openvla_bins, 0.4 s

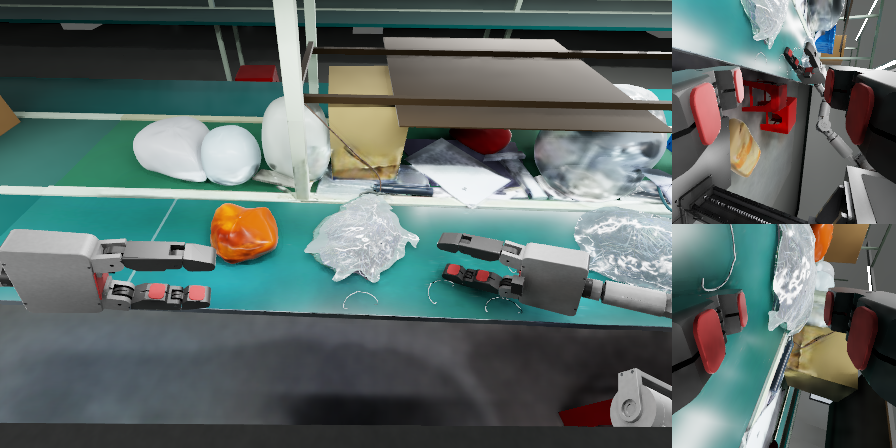R 293 89 841, -81 -16 57, -30 -72 -63, 106. L -259 110 633, 93 9 37, 33 -66 -68, 106. Base. Head 0 46. Camera 741, 0 -69 -72

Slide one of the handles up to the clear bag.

127 131 126 127 128 130 255 128 128 128 128 128 128 255 128 128 128 128 128
